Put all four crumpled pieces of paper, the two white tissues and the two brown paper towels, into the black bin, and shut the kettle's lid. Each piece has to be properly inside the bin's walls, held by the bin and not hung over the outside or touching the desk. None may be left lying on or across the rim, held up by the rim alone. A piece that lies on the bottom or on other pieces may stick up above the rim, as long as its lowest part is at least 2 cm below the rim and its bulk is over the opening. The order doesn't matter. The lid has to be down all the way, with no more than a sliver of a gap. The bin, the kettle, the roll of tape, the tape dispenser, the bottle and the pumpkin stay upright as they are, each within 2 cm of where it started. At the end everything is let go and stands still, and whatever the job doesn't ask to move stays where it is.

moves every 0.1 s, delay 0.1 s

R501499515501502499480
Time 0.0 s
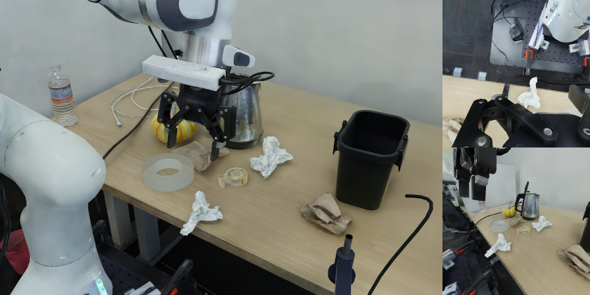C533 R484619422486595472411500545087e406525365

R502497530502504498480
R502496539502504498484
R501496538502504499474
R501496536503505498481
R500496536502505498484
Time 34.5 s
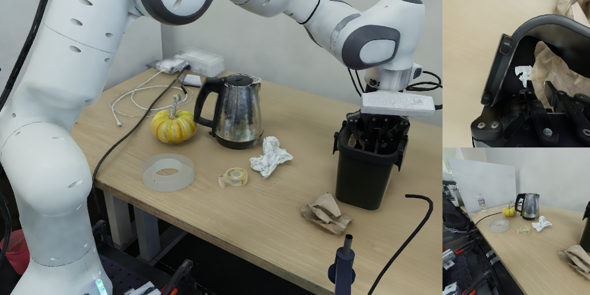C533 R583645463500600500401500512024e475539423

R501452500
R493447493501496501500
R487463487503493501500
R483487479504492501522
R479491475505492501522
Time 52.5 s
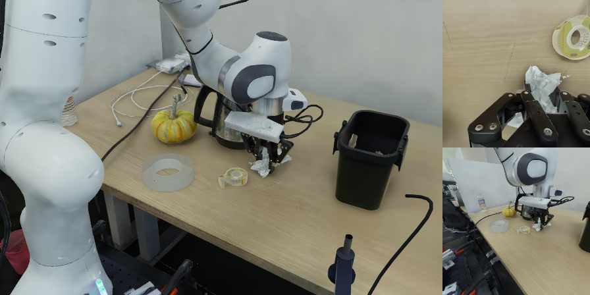C533 R526669484500600500416500555032e455528425

R508434494
R513438490
R522450488
R525450488
R529449484500501500490
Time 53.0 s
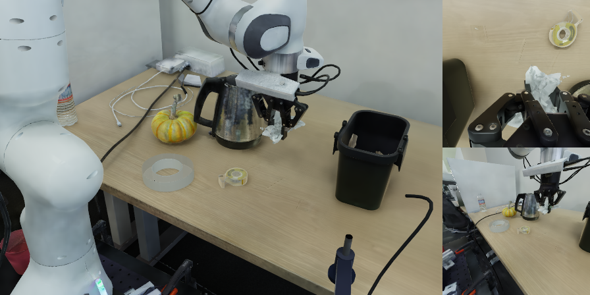C533 R535638480500600500417500555032e448522415

R531452483
R535462482
R537467482
R535477484
R531485486
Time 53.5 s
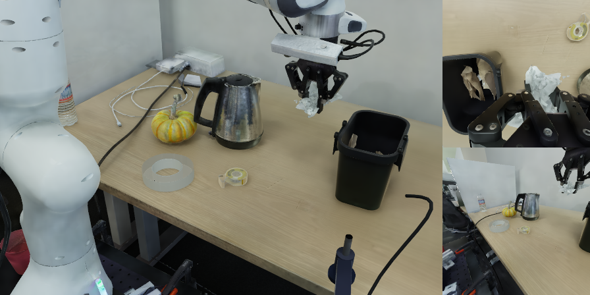C533 R553618470501600500417501556032e451522413

R529489487500501501490
R531493486
R532497485
R530501487
R518500493
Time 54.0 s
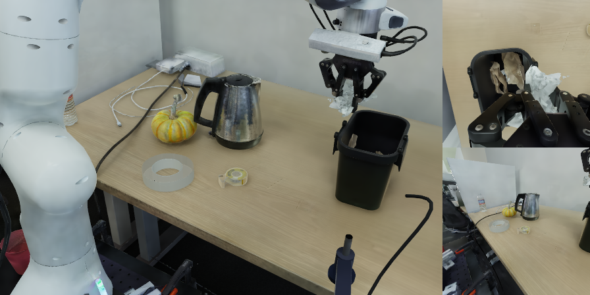C533 R568617463500600499418500557032e459526416

R513500494
R512502494
R516505492
R514505495
R509501497
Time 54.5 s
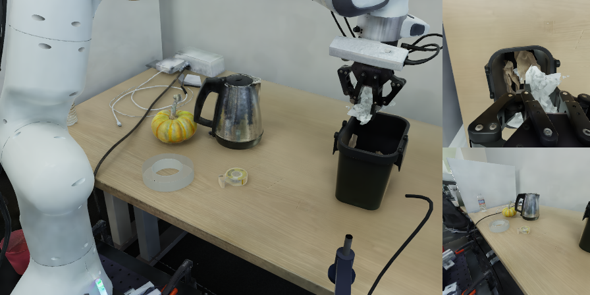C533 R575619460500600499418500557032e464529417

R507500497
R506500497
R506502497
R506501498
R506500498
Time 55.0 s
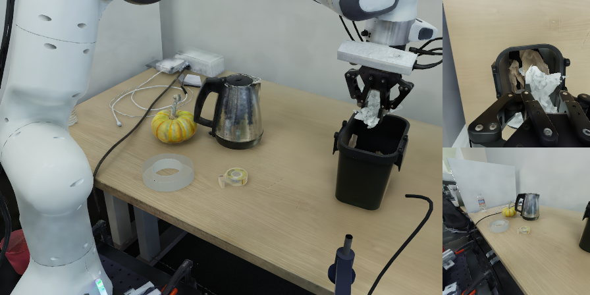C533 R579620458500600499418500557032e467531418

R504499499
R502500499
hold
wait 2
R500498501
hold
